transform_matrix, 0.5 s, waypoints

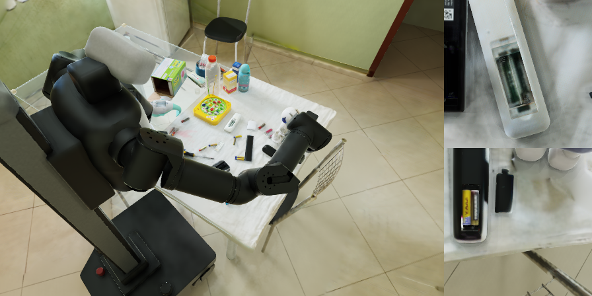R 573 -329 106, 31 6 -95, 12 -99 -2, 46. L 138 125 24, 6 -9 -99, -82 -57 0, 42. Camera -128 -625 1090, 42 44 -80, 73 -68 1
right matrix: 0.943 0.123 0.308 0.573 0.110 -0.992 0.060 -0.329 0.313 -0.022 -0.949 0.106; gripper: 0.046
left matrix: 0.565 -0.823 0.060 0.138 -0.818 -0.568 -0.089 0.125 0.108 0.001 -0.994 0.024; gripper: 0.042

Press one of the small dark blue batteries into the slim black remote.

right gripper: 0.047
left matrix: 0.564 -0.824 0.059 0.137 -0.819 -0.567 -0.090 0.124 0.108 0.003 -0.994 0.018; gripper: 0.000
